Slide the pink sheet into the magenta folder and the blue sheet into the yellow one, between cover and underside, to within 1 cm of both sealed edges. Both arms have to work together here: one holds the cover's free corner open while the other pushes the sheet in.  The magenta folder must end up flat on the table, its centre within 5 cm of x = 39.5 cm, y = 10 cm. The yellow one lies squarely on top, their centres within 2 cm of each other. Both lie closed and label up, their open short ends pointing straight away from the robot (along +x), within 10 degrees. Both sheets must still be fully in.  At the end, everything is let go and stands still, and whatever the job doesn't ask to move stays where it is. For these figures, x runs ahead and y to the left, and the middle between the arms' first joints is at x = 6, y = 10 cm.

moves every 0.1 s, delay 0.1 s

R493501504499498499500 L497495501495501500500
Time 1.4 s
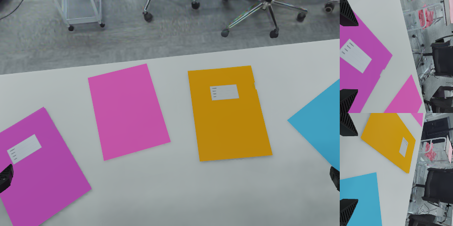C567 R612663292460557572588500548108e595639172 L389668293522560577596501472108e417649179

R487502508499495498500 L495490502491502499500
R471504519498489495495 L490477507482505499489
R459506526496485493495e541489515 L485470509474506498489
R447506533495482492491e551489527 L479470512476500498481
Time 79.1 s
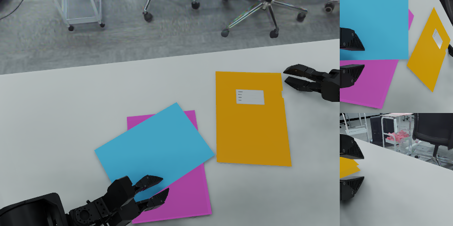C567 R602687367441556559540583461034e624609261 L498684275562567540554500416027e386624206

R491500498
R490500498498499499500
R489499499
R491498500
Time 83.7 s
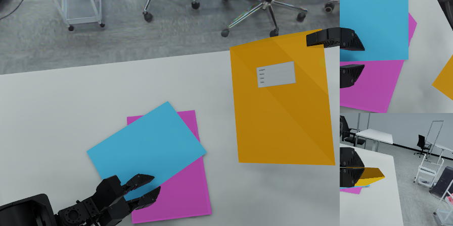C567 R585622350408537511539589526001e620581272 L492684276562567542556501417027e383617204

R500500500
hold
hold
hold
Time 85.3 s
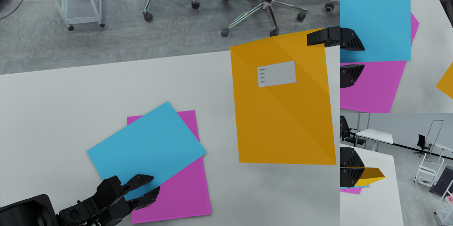C567 R585622350408537511539589525001e620580273 L492687276561567542556501417027e383618204

L501506499
L500507498
L500500500
L500500500500500500500
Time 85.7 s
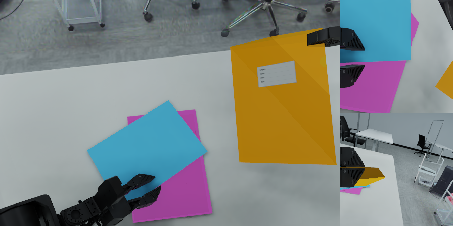C567 R585622350408537511539589525001e620580273 L492687277562566542556500417027e384619204

L500499501
hold
hold
hold
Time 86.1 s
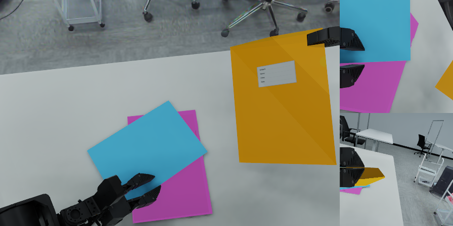C567 R585622350408537511539589525001e620581272 L492687277562566543556501417027e384619204

R491501501500501500500
R483501501
R464502500499502502500
R448504500499503502500
R437504499499503503500
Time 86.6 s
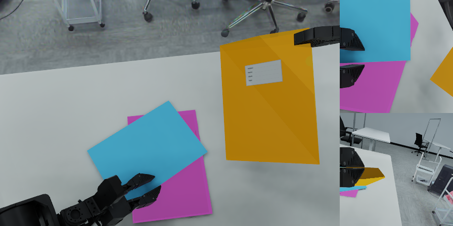C567 R575622351408538514540589524001e622583270 L492687277562566542556501417027e384619204

R429505499499503503500
R424507499498503503500
R423510498498503503500
R428511496498503502500e502509497
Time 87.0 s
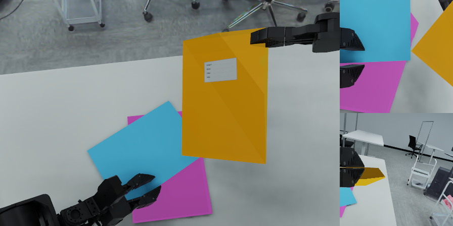C567 R543623352408533520537590521001e625590266 L492687277562566542556501417027e384619204

R431511496498503502500e497507502
R431510496498502502500 L500500500500500500488
R428509497498502502500 L500500500500500500488
R428509497498502502500 L500500500500500500482
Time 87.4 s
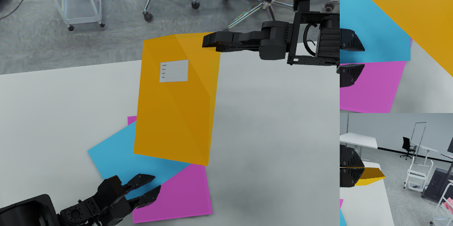C567 R520625352408532525536592517001e624594268 L492687277562566543556501417022e384619204

R428508496499502503500 L500500500500500500488
R428508496499502503500 L500500500500500500486
R428508496498502502500 L500499500500500500491
R427507497498502502500 L500493501500500500492
